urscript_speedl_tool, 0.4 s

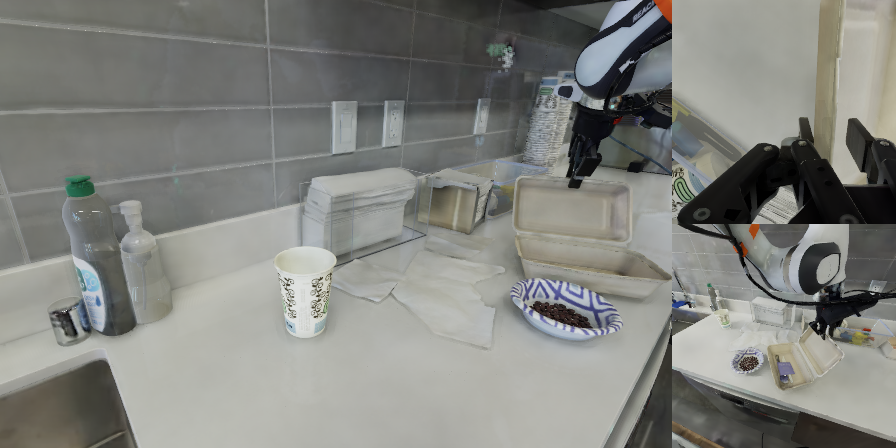R 537 182 776, 10 95 28, -30 30 -91, 32. Camera 345, 1 36 93, 100 -2 0

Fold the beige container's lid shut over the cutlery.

speedl(in_tool([0.000, 0.000, 0.009, 0.00, 0.00, 0.00]), a=5)
rq_move(162)
